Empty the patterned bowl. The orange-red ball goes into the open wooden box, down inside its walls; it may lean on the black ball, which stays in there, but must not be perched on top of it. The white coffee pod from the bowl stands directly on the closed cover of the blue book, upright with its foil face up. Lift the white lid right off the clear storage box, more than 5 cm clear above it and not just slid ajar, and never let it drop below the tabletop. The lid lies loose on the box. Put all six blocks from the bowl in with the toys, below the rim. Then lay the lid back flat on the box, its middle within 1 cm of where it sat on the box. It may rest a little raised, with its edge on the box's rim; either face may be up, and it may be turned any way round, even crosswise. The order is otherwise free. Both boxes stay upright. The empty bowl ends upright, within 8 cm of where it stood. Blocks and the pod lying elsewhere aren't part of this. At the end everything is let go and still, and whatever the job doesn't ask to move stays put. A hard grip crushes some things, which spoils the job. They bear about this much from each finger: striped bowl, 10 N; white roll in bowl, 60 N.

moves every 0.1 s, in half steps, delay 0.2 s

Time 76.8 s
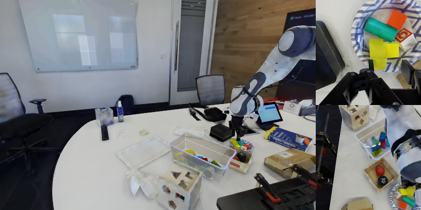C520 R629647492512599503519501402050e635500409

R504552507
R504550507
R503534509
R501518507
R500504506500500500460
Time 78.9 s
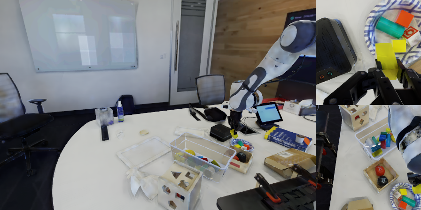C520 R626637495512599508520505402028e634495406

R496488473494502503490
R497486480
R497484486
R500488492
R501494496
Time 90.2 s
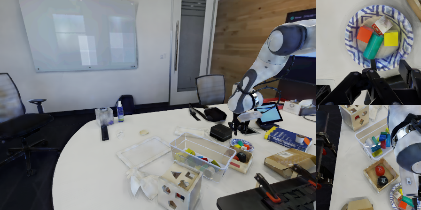C520 R635639494519598507403520488043e622495406

R521510516501522499500
R517512514501522499500
R515512513501524499500
R515514513501526499500
R517516511501528499500
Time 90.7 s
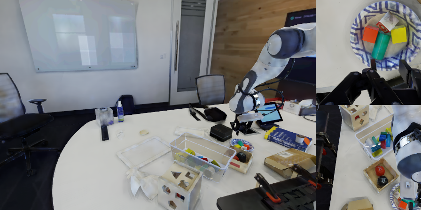C520 R639641495518598507402518501043e623497407

R515516510501526499500
R511512509500520497500
R507508507499512496500
R503504509499508496500
R501502507499506496500
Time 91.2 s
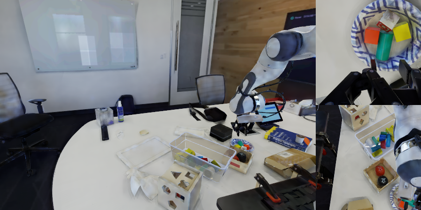C520 R641643496518598506402517513043e623499408

R503500506499506496500
R503500506499506496500
R501502504499504496500
hold
hold
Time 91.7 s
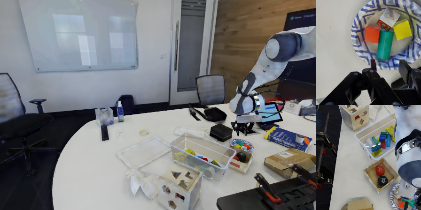C520 R641643497519598506403518515043e623500408

hold
hold
R503498497
R503498497
hold
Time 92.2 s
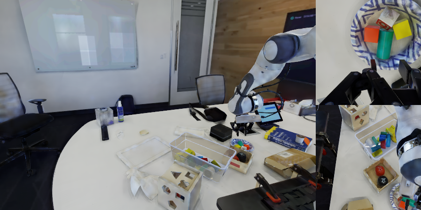C520 R641644497520598505403519516043e622501409

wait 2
R500528497493506507500
R501558496487512513500
R500560500487512513500
R500566508493508510500
R500564511497504508500
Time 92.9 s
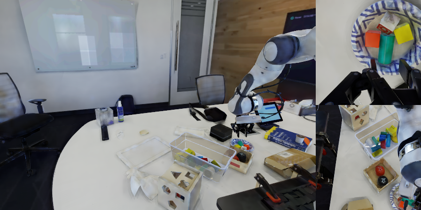C520 R642648495518598500404518519043e623504410

R494548511499502507500
R491530511499500507500
R491514511500500506500
R490504510501500507500
R490502507500500506500
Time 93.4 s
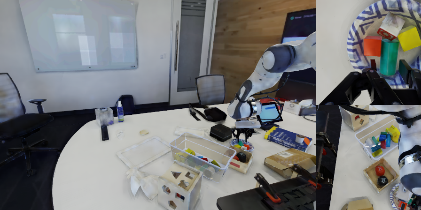C520 R643656496517599497404517521043e625510413

R491502506500500506500
R497520503
R501536501
R506546500
R507548501
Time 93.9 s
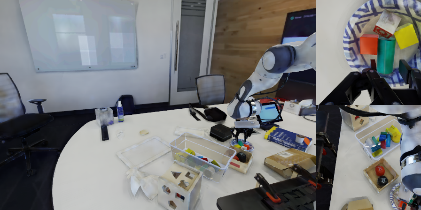C520 R642657496515599497404515522043e626512413

R504536504
R500526503
R500518503501496501460
R499508507504496501460
R499504507504496501460
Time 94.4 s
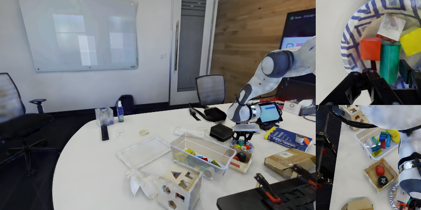C520 R643662495515599496404515522040e627516414

R500502506504496501470
R500502506504498501470
R500502503503498500470
R500480500
R499456499
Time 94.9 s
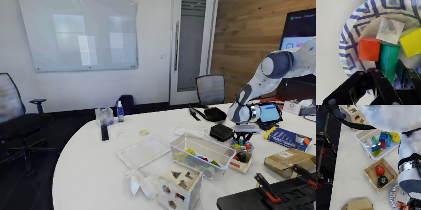C520 R643662496514599497403515521030e627516414

R493418493
R487384487
R483356474
R478340460
R483376452492500497490
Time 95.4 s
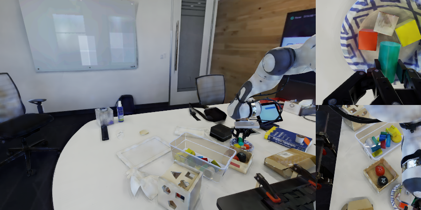C520 R641653501513599501403513521030e627510413

R495418449492500497490
R505458451492500494490
R510482456492500494490
R512488463492500494490
R510486470494500494490
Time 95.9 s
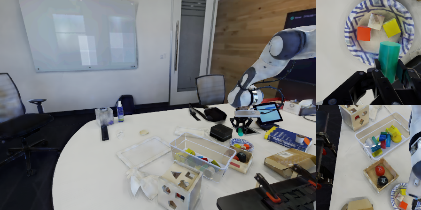C520 R638639498512599500403512521030e626498408

R509482477494500494490
R504482484
R500484492
R500492497
hold
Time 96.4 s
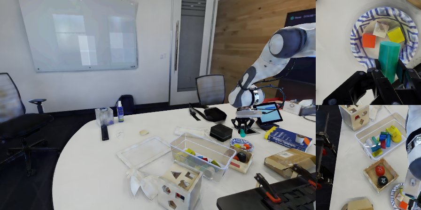C520 R639637495514599498403514520030e625497407

R501504501
R501506501
R500506503
R500506506
R500504506
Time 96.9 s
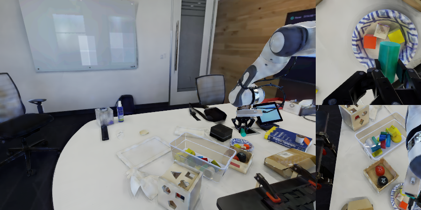C520 R639637494515599497403515520030e625495406

R500504506
R500504506
R500504506
R476500487501502501490
R454494467
R433488448501504504490
R441484454
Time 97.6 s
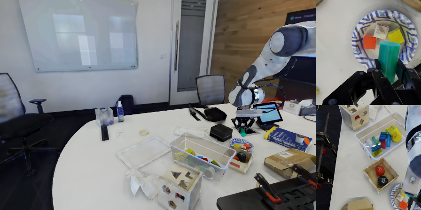C520 R638637493515599497403515521030e624495406

R440474447504502504490
R438468443506504506490
R433466434506504506490
R445470444506504506490
R443470441504504507490
